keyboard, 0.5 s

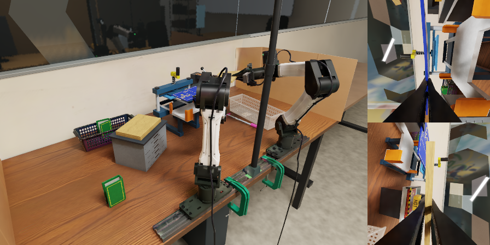R 255 349 1144, -95 21 25, -20 -98 5, 9. L 49 412 1023, -54 2 84, 2 100 -1, 3. Camera 646, 0 47 88, 100 1 0

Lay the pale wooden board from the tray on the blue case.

R> f1 x9 L> a1 f19 w6 k1 x3
